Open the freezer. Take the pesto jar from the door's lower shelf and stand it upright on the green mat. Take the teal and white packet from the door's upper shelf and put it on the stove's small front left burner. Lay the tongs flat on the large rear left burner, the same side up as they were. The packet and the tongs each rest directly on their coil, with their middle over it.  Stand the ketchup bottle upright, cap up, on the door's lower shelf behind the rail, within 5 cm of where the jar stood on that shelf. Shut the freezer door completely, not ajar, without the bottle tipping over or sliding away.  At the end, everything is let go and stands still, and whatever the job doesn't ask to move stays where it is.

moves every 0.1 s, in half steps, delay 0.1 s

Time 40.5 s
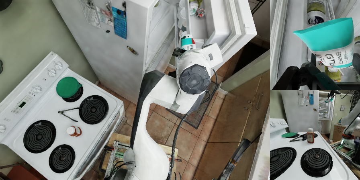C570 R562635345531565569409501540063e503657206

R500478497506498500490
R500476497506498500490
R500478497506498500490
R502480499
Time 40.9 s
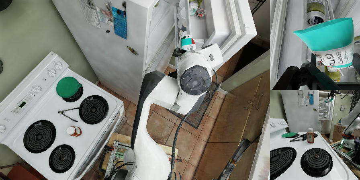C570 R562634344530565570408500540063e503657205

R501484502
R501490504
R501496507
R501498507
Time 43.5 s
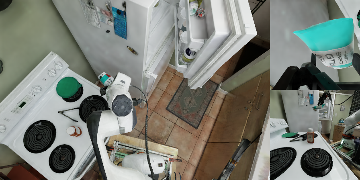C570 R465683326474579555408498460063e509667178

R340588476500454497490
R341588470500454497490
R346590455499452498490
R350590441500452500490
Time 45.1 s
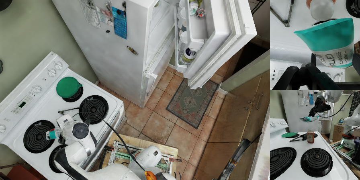C570 R385729263437577504488496401063e522659197

R431584357501458502490
R431588360503458503490
R437602380503462503490
R443612396503466503490
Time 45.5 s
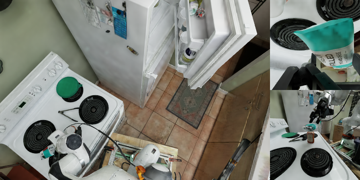C570 R374741240436576490511496401063e518657205

R455624425500474503490
R463630447500478503490
R472620466500484503490
R476606478500488503490
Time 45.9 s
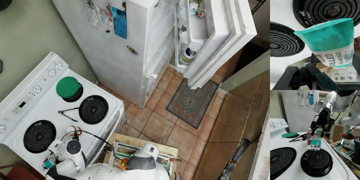C570 R369759227437575480526496403063e505656214

R480586488500492503490
R485570494
R489550499
R491536502
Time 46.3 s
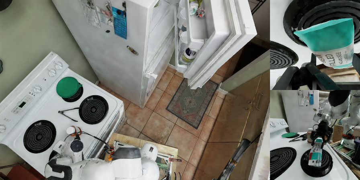C570 R367774224438575477530495405063e493657220

R493516501
R494502500
hold
R504500499
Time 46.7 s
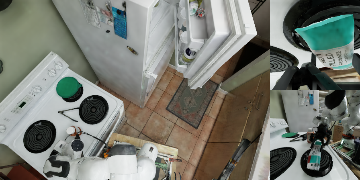C570 R366777224437574476531496405062e489658222

R506500500
R507500499
R507500499
R506500500
R506500500
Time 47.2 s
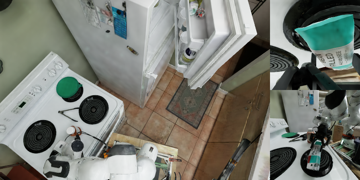C570 R366777224437574477530496405062e489659222

R506500500
R506500500
R506500500
R506500500
R506500500
R506500500
R506500500
R506500500
R506500500
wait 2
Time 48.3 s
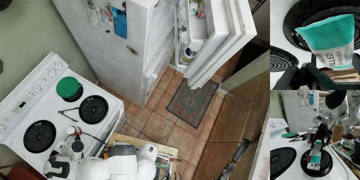C570 R366777224437575477530497405062e490658222

hold
hold
R498500501500500500525
R498500501500500500525
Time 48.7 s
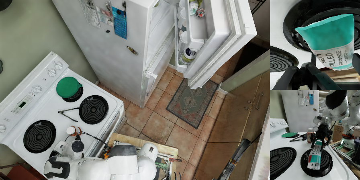C570 R366777224437575478530497405062e490658222

R498500501500500500525
R497498500500500500518
R493496498500500500508
R493496498
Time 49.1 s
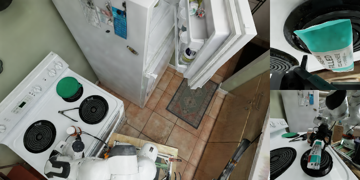C570 R367778225438575478530497405087e490658222

R493496498
R493496498
R493496498
R494496500
R496498498
hold
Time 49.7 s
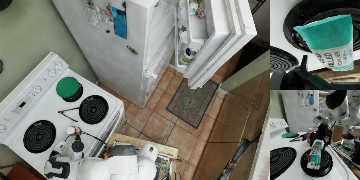C570 R366777224438575478531497405087e490658222

hold
hold
hold
hold
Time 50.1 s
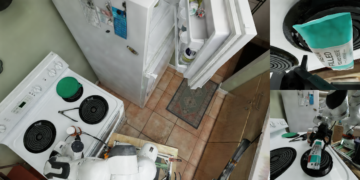C570 R366777224438575478530497405087e490658222

R500490500502500499500
R500478500503502495500
R501454502505504488500
R506452500507504489500
R513432500508506485500
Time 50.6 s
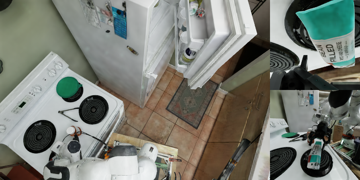C570 R364774225440577479530497405087e491658221

R520428514509506479500
R525426529508506472500
R526438562508506469494
R523452588507506468494
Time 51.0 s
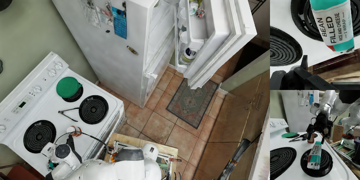C570 R363763226447583485528500404086e497657219

R513464623507504465489
R504472646506502461494
R495476664506502458489
R486480672505502456494
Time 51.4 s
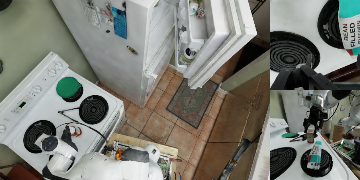C570 R366756243461592492526503403074e498656220

R479484673505502456488
R473486672502502456493
R473490672502502456488
R474494674501502457494
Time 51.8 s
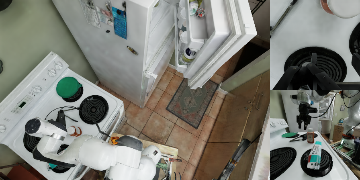C570 R366751269482598500525505403060e489660232

R479514664499504462489
R483532653500508466494
R491556631498510473490
R498570612496512477495
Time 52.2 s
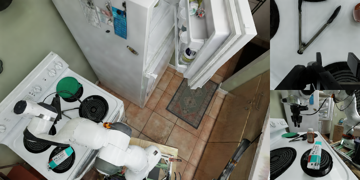C570 R365751294499600505522505403048e477669246

R504574585494510481493
R507568567496510485500
R506554547495508488500
R509540532497506490500
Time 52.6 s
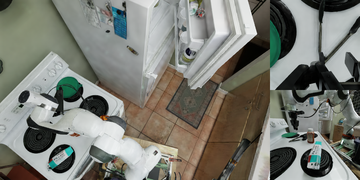C570 R365760308506600504516503401040e470677255

R507524518495502491500
R506514508496500493500
R507510502496500493500
R507510499496498493500
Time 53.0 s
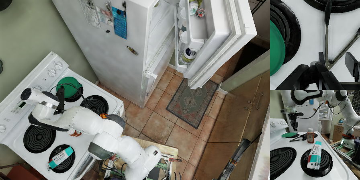C570 R365763311507600504514503401040e468680257

R509512498496498493500
R509514498496498493500
R506514500498498494500
R503510500
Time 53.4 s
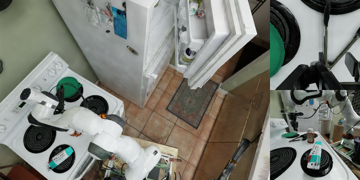C570 R366763311509600503514502401040e467680257

R501504502
hold
hold
hold
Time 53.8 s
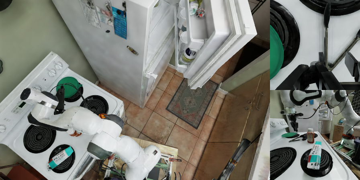C570 R366764311511599503514501401040e466681258

hold
hold
hold
hold
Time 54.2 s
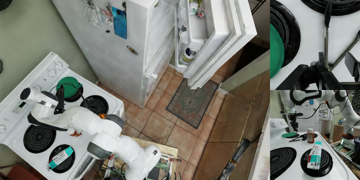C570 R366764312510599503515501401040e466681258

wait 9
R504510499
R507520499500498500500
R510546499500494500493
R511566504500492503493
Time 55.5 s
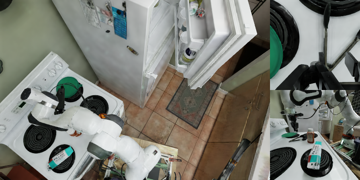C570 R367765311511599502515500401039e466681258

R508578506501492504492
R508582509501492504500
R504576507503494503500
R498572507
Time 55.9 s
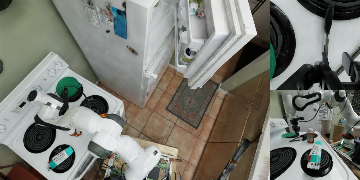C570 R369776311511599501519499402030e467682259

R492568506
R491566508
R489554509
R488544510
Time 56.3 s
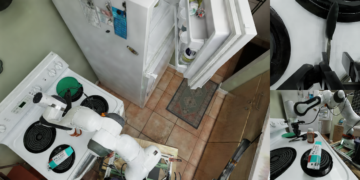C570 R370785310511599501520498402030e466683260

R488528510
R488516510505500503500
R488510510505500503500
R488508510505500503500
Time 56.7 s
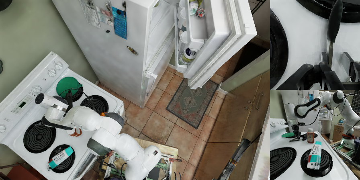C570 R370789310511599501520498402030e466684261

R488508510505500503469
R488508510505500503469
R491508508503502503473
R493506504501502502483
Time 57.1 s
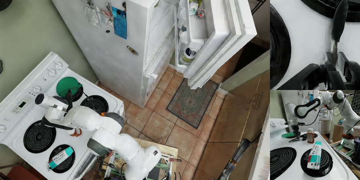C570 R369789312511599502521500402013e465685261

R494504500501502502491
R496504498500502500491
R497504497500502500491
R497504497
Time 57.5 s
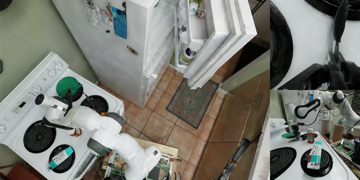C570 R369789312510599503521501402009e465685261

R499504498
R499504498
R499504498
R499504498
R499504498
R499504498
R500504497
R499504498
R500504497
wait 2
R494492500
R489482499
R474458501
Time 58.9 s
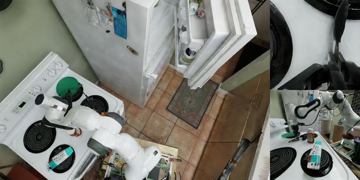C570 R368789312510599503520501402009e465685261

R466434503499502498491
R453416498499512498491
R443408491500522497491
R431418472499536498491
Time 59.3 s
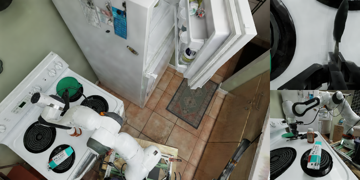C570 R364783312509600503517501401009e463687261

R423430453499548498491
R416450422498564501491
R410464400498576501491
R412474383500584500491
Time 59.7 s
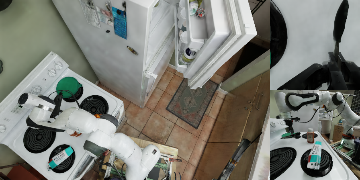C570 R353775305509600501490501400009e457692259

R414478377500590500491
R415480372500592500491
R418478373500592500491
R426478382500588500491
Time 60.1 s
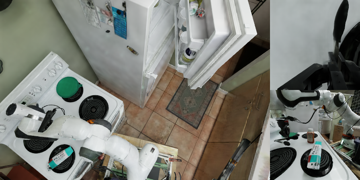C570 R340775285507600497447501415009e450697253

R430476389500582500491
R441484406500568500491
R450492419500556500491
R462508440502538499491
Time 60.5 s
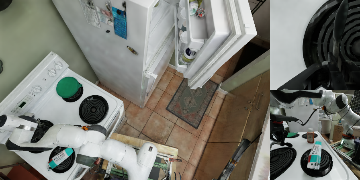C570 R329776269504600495417500444009e444703246

R471520456502524499491
R477526470500512500491
R481526477500506500491
R484518487
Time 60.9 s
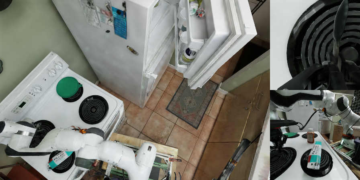C570 R325782262504600494410501455009e440708243

R487510490
R489504493
R490500495
R492494494
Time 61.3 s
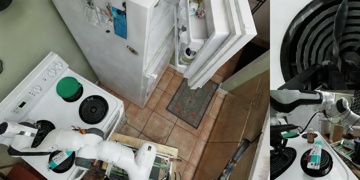C570 R324787261505600493410501457009e439711243

R492494494
R493494495
R493494495
R493494495501498502522
R495494494501498502522
R495494494501498502521
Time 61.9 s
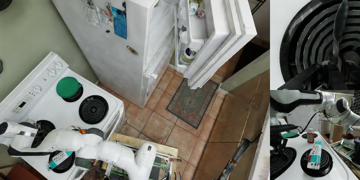C570 R324787261504600494410501457014e439711243

R499494496500498500511
R502494499
R503494500
R503494500
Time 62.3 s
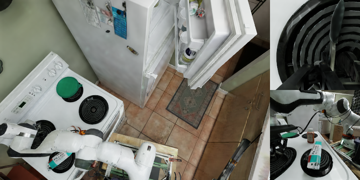C570 R323787260503600494410501457030e439711242

R503494500
R503494500
R504496499
R504496499
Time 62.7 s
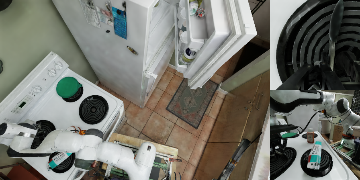C570 R323787261503600494410500456030e439711242

R504498499
R504498499
hold
hold
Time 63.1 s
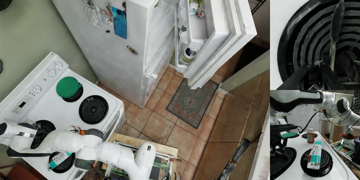C570 R323786261504600494410501456030e439711242

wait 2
R503484500503500500500
R506470500
R513432500507500502500
R521398500508500504500
R536376509511500504500
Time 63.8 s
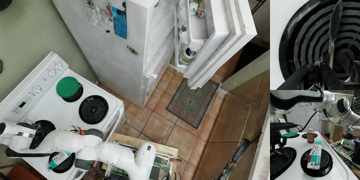C570 R323782261502600495410500456030e440709242

R554370514514500504500
R581386536517502501500
R600406556518502500500
R628420583521504503500
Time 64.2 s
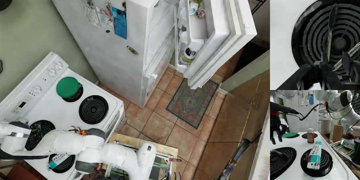C570 R327763263499600499410498456030e446696241

R646426601524502506500
R667424613525502508500
R681418617526500506500
R688416616528500508500
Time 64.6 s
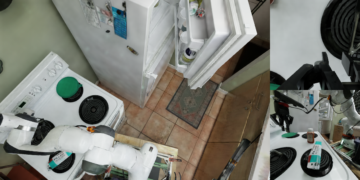C570 R343750279496600507409499458030e462678243

R687414612529500509500
R684416609529500509500
R680418607527500511500
R679418600527500511500
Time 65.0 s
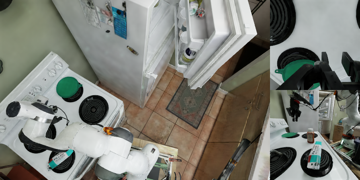C570 R367735299492598518409500459030e482664238

R678420595527502511500
R681420583527504511500
R683418573527506511500
R687420559526508509495
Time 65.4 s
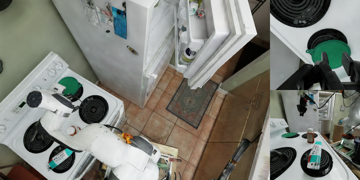C570 R392721317489595529407501462030e499657229

R689420550528510508495
R693422536529512507492
R695424529529514507500
R698426521531516505492
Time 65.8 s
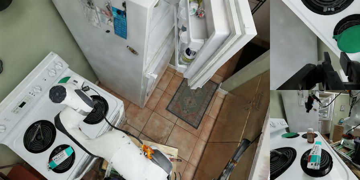C570 R420707327489591539405501470022e514655217

R699426518531518505500
R699426515529520504493
R696426515529520504500
R695426516531520503493
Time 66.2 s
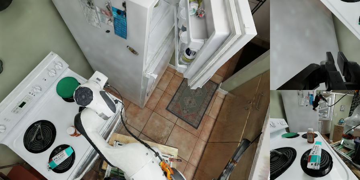C570 R451694331491586550402501482013e526658202

R693426517530520501495
R691426521531520500492e539540419
R688424524531522500495e528536431
R682422529530526498493
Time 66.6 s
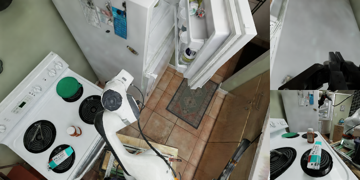C570 R481682334497580561400500495004e532663190

R676418534531528497500
R666414541532534494500
R658408547531538490500
R649402555531546490500
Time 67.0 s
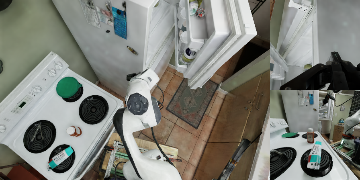C570 R510670338507571570401500511000e533666184

R642398563531552490500
R636398576529556488500
R632400587529556488500
R615416607527554488500
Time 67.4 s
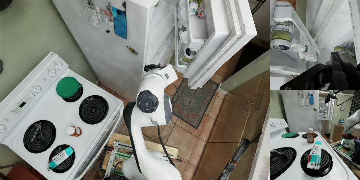C570 R534657344528562574407500535000e526664186

R598430624524550488500e427450627
R573454642519542489500e438454650
R560470657515536490500
R543480650511528491500
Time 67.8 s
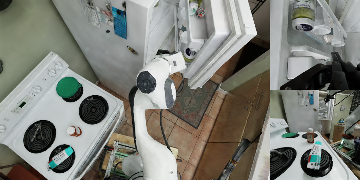C570 R550649357548554569418500557000e518658200

R533484637511522491500
R521482608509516492500
R512480582510512494500
R503478553509506495500
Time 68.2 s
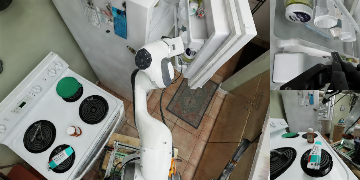C570 R557650374556552564425500566000e515655218

R497480531506504495500
R493482516506502495500
R492486512505502496500
R491490511505502496500
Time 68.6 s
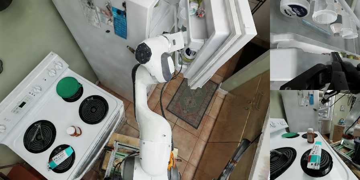C570 R558648378558550564426499567000e515655223

R491494511
R491496511
R494498508
R500498506
